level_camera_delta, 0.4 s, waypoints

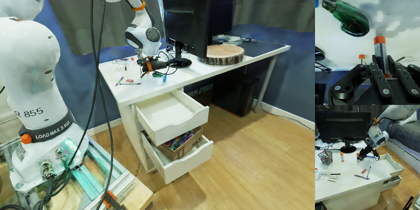R -106 363 999, -22 67 71, -96 0 -29, 27. Camera 432, -5 57 82, 100 9 0

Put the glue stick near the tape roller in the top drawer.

R495479494499498500474
